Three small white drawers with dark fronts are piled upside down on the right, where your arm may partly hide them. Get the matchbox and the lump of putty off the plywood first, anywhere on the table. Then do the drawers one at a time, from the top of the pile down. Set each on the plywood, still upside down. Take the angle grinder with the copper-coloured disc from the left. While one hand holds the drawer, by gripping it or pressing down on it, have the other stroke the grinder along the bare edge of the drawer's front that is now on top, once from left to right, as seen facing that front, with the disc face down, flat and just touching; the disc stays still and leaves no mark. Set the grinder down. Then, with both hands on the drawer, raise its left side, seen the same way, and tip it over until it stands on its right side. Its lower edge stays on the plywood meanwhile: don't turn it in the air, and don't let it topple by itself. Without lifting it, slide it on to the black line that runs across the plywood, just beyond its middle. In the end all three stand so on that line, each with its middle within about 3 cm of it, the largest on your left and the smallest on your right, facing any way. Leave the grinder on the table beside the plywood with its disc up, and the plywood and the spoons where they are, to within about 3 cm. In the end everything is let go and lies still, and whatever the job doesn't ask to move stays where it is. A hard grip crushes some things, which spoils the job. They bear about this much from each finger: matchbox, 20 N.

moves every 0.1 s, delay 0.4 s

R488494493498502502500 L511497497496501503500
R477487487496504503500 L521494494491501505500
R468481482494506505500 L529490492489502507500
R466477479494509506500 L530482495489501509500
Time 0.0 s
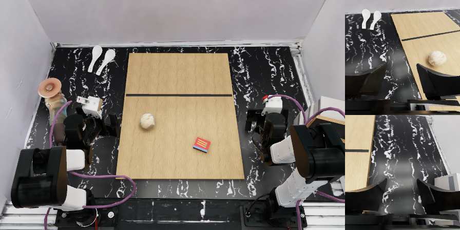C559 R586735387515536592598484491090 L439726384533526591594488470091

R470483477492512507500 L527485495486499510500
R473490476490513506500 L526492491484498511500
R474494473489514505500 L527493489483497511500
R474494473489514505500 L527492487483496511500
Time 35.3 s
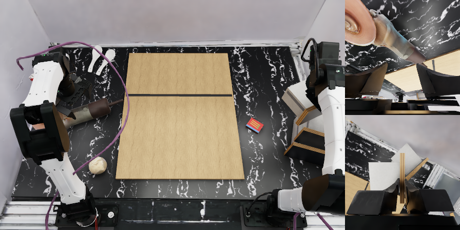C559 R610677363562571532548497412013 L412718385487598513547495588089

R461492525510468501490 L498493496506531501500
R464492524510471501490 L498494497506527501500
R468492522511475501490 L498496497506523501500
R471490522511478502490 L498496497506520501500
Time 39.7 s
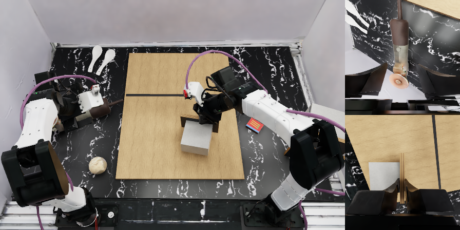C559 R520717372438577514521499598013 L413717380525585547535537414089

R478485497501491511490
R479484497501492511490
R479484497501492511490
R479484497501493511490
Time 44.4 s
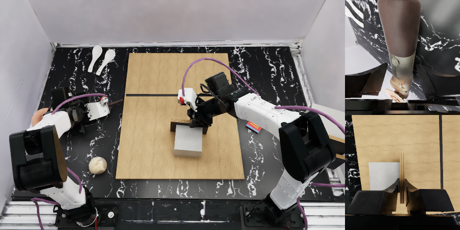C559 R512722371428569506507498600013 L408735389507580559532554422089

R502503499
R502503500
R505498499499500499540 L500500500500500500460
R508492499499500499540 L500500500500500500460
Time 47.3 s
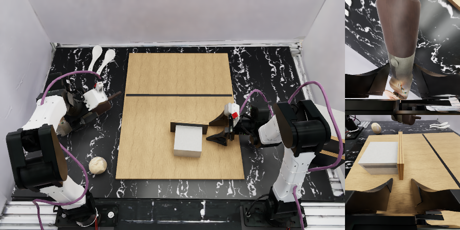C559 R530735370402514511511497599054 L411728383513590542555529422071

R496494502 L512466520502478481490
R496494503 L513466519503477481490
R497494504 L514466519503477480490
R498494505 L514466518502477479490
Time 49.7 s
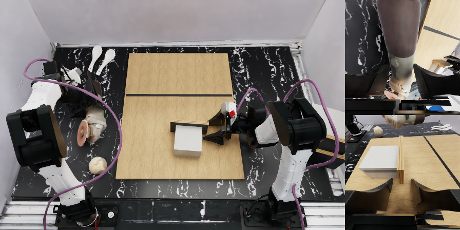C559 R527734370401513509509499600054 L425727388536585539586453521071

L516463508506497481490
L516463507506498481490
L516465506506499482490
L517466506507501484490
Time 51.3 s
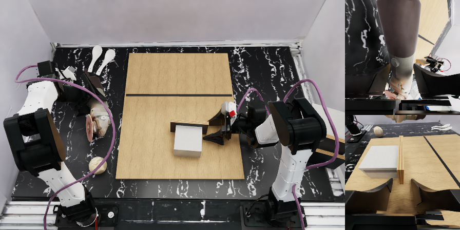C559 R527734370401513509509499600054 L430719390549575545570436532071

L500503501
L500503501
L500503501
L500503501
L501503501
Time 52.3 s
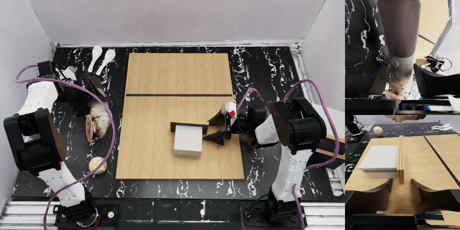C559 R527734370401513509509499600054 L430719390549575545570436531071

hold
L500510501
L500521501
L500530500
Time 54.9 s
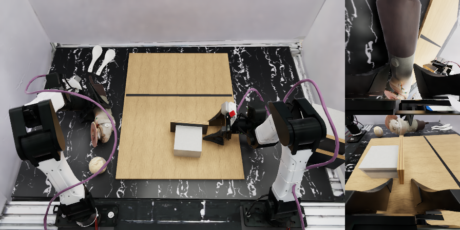C559 R527734370401513509509499600054 L430735393549573547570435529071

L500504495
L500504495
L500504495
L500504495
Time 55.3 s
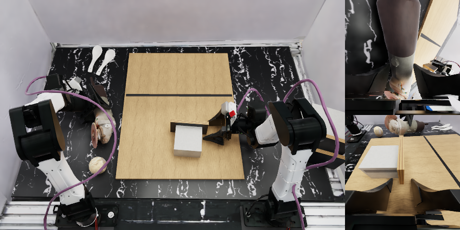C559 R527734370401513509509499600054 L430735392550573547569434529071

L500504495
L500504495
L500504495
L500500495497500501520
L500497495497500501520
L500498495497500501519
L496502496497499503500
L494506498495499512500
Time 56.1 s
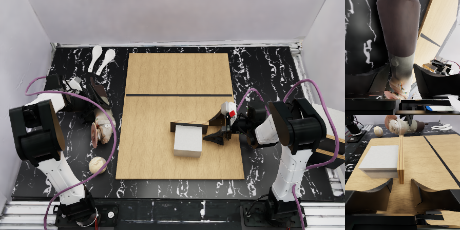C559 R527734370401513509509499600054 L431735392550572547569434528071

L493508499494499520500
L491507500492499528500
L488505501491498533500
L486503502491498535500
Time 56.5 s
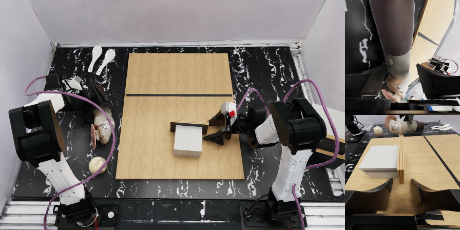C559 R527734370401513509509499600054 L432734392553571547568432527090

L482501502492497537500
L480499502493496538500
L478498502494496540500
L475498502495495541500
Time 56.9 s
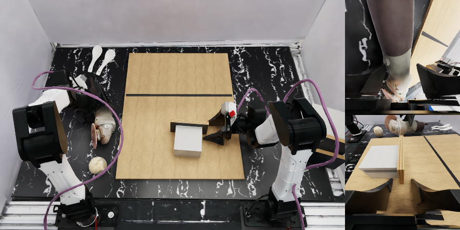C559 R527734370401513509509499600054 L433735392541580543578445528091

L472498503495495542500
L470498503496494543500
L468497504496494544500
L469497506497494545500
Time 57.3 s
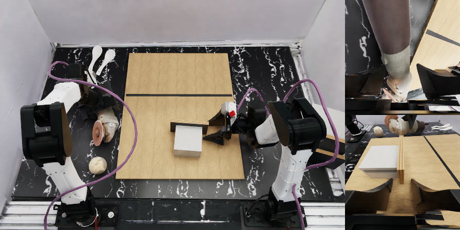C559 R527734370401513509509499600054 L435735392522590537590467527091

L469497508496495545500
L470500509496495545500
L470501508495496546500
L469499507496496547500
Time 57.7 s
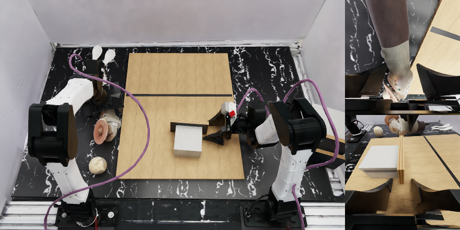C559 R527734370401513509509499600054 L436733391499594534596492526090

L469496507497496548500
L468495507498496540500
L466494506499495533500
L464493504500495527500
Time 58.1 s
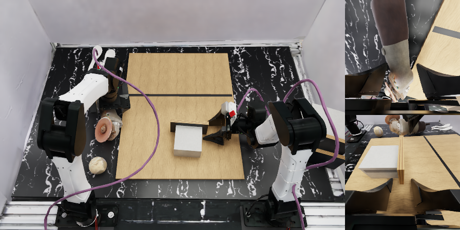C559 R527734370401513509509499600054 L437733391478593531596515523090

L465493505501496525500
L467495506501496523500
L468495506501497522500
L471495506501497521500
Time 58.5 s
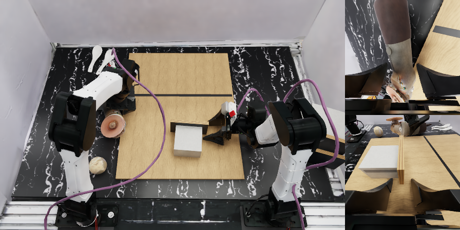C559 R527734370401513509509499600054 L438733392460587528591535521090

L473493505502497519500
L475490504503498517500
L477488503503498515500
L478487503503498515500
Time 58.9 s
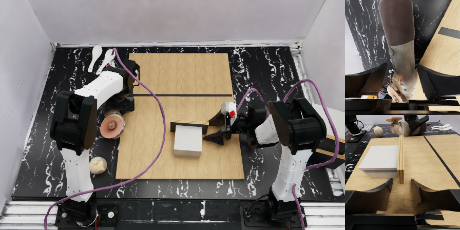C559 R527734370401513509509499600054 L436734392455585527589540521090

L478488503503498515500
L478488503504498514500
L479488504504498514500
L479488503504498513500
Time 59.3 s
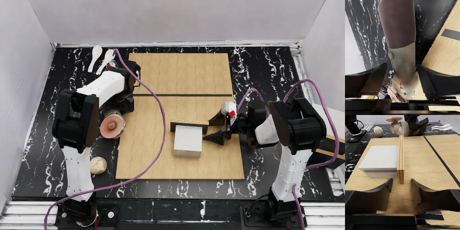C559 R527734370401513509509499600054 L435735392453584526588543521090

L480489503503498513500
L482490502503498511500
L486492501502499509500
L488494501501499507500
L490495500501499505500
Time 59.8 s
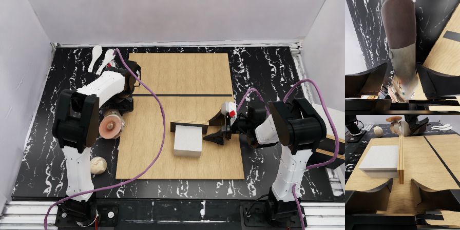C559 R527734370401513509509499600054 L434734393450582527586546522091

L492496499500499504500
L496499498
L500501498
L507504498499500495500
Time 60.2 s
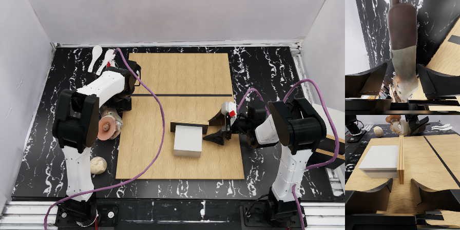C559 R527734370401513509509499600054 L431732394445578529583550523091

L514507499499502493500
L517507501500502492500
L517507501500502492500
L515507501500502492500
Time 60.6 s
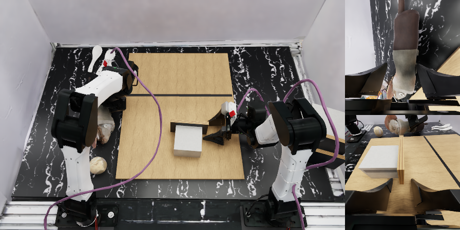C559 R527734370401513509509499600054 L425730393437572527577558526090

L514506501500502493500
L512505501500502494500
L508503502501501496500
L504501502
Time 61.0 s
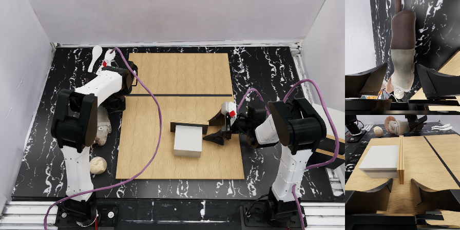C559 R527734370401513509509499600054 L425730393437573526578558525090

L502501501
L502501501
L502501501
L502501501
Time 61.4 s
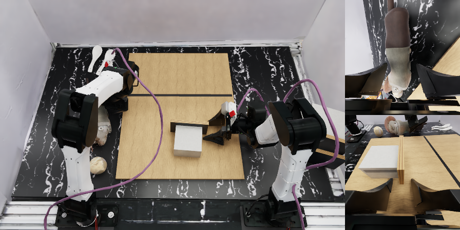C559 R527734370401513509509499600054 L428731393441576527581554523090

L502501501
L502501501
L502501501
L501500501
L497503500
L494506499
L491508499
L492508498
L491510498498499500500
L489511497
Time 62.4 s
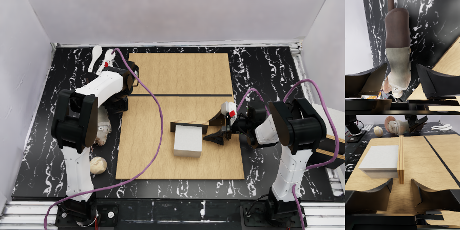C559 R527734370401513509509499600054 L428731393441576528581554524090

L487512496498497500500
L486513496498497500500
L487510496498497500500
L489507496
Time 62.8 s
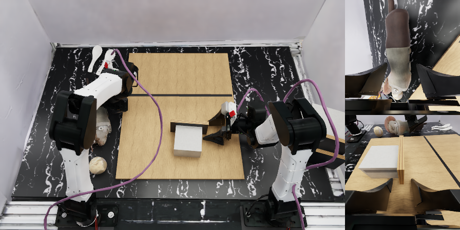C559 R527734370401513509509499600054 L428731393442575530581553524090

L491504496
L492503496
L493502496
L493502496
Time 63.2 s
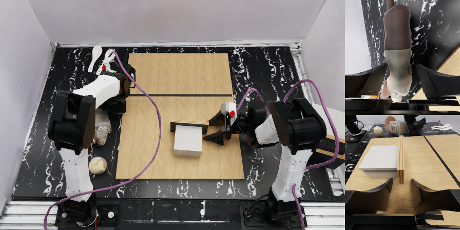C559 R527734370401513509509499600054 L426734393442576529581553525091

L493502496
L493502496
L494502496
L494501496
L494501497
L495501497
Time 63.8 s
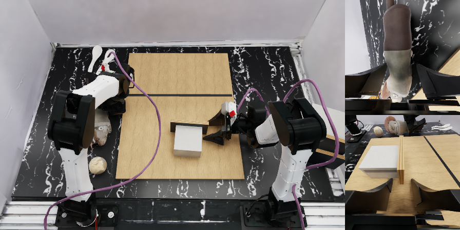C559 R527734370401513509509499600054 L425735392443577529582551525090

L495501497
L496501497
L498501497
L499501497
L499501497
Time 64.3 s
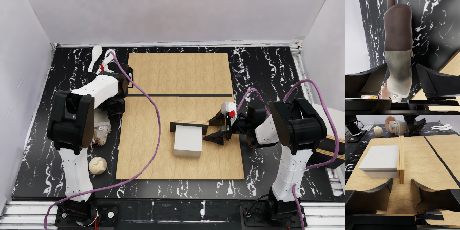C559 R527734370401513509509499600054 L425735392443577529582551526090

L499501497
L499501498
hold
hold
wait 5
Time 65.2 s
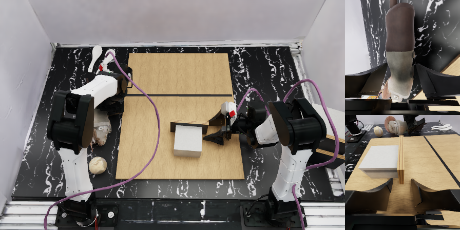C559 R527734370401513509509499600054 L424735392442577528581552527090

hold
hold
R500500500500500500460 L501501500499501499460
R500500500500500501460 L501501499499501499460
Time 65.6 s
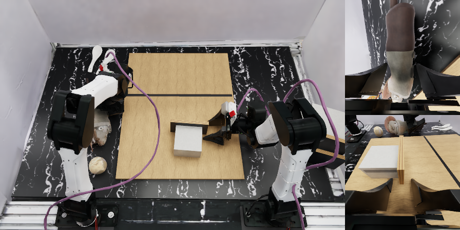C559 R527734370401513509509499600054 L424735392441576528581553526090

R500500500500500501460 L502499501501500499460
R500501500500500500485 L504500501501500497460
R500502500499500500488 L503500501501500497460
R500502500499500500488 L504500501501500497460
R500502500499500500488 L503500501501500497490
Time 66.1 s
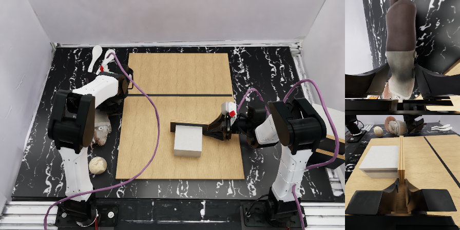C559 R527734370401512508508499600016 L423735391440575527580555525075

L501499501502500490490
L499498500504501482490
L498496500505501475490
L497494500506501470490
L496495500506501469490
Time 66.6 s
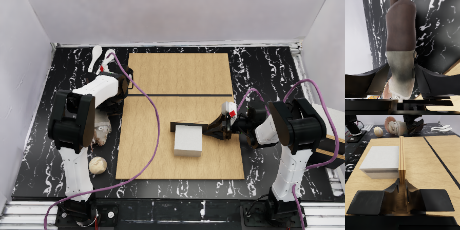C559 R527734370401512509508498600013 L423735391440575527580555525075

L496495500506501469490
L496496501507501470490
L497496501507501470490
L497496501507501471490
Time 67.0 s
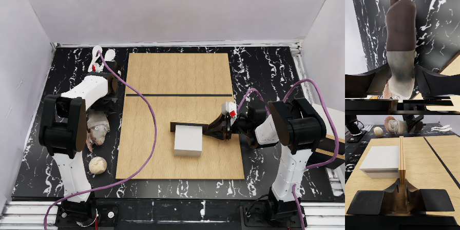C559 R527734370401512509508498600013 L421734391455584529589538526075

L497496501507501471490
R501500500 L497497501508501471490
R500499500 L497497501508501471490
L497498500509500471490
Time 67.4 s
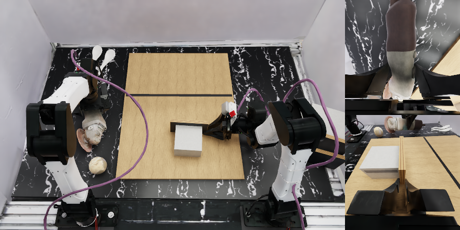C559 R527734370401512509508498600013 L419733391480592532595511528075

L497498500509500471490
L497498500508500472490
L497498500508501472490
L497499501507501472490
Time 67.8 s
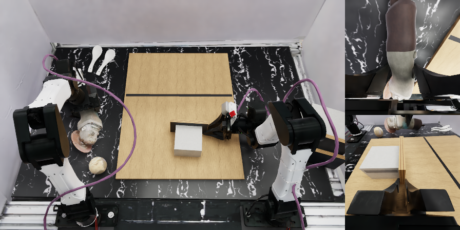C559 R527734370401512508508498600013 L417732390502593536595487528075

L497499501507501472490
L497500501508501472490
L496500501508502473490
L499499502506502480490
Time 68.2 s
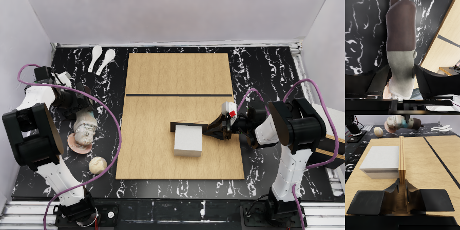C559 R527734370401512508508498600013 L414732389529585543586457528075

L499499502505502483490
L498499502504502485490
L497498502504502485490
L497498502505502483490
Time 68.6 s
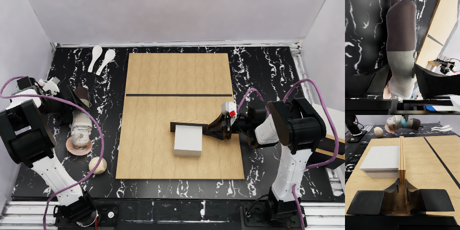C559 R527734370401512508508499600013 L411733389551571549570433525075

L496498502505502483490
L496497502505502484490
L498497503504502490490
L500496503503502495490
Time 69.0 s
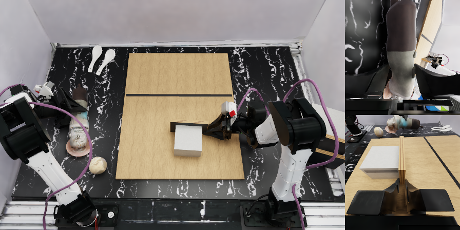C559 R527734370401512508508499600013 L409733388562559552557421522075

L500496503
L499496504
L500497504
L500497504
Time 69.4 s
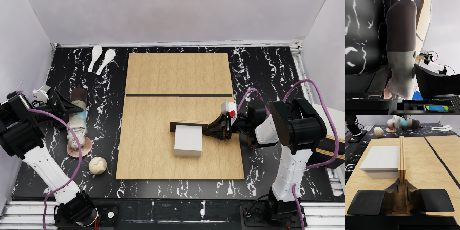C559 R527734370401512508508499600013 L408734388570547553544412520075

L500497504
L499497504
L499497504
L500497503
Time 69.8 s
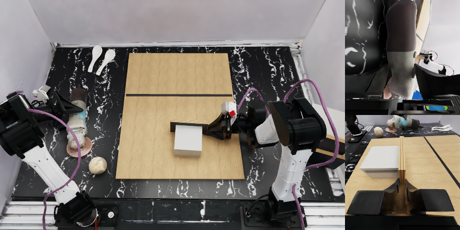C559 R527734370401512508508499600013 L408734388571547553544412520075

L500497503
L500497503
L500497503
L500497503502500500515
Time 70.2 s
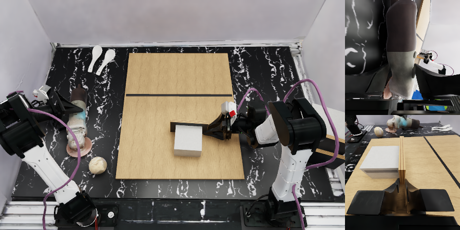C559 R527734370401512508508499600013 L408734388571547552544412520075

L500497503502500500515
L500497503502500500515
L498502501500500503500
L498503501500500504500
L498503501500500504500
